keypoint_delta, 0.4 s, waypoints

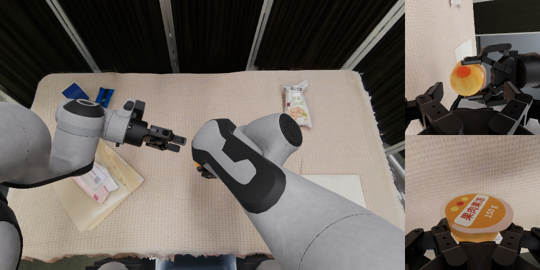R 0 701 203, -51 86 8, -21 -3 -98, 63. L -68 668 231, 94 30 -19, 29 -95 -8, 85. Camera 873, 0 93 37, 100 0 0

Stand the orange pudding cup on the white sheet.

R569499490605534421612532503 L411450515502495502498504498
